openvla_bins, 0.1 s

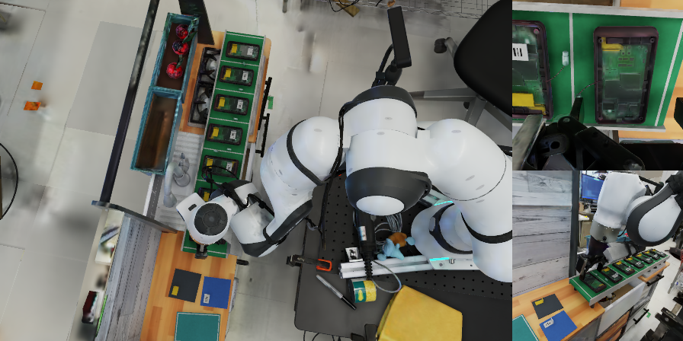R -153 182 1181, -16 23 96, -10 96 -25, 87. Camera 1291, 0 -25 -97

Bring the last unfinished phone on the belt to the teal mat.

128 128 128 128 128 128 249
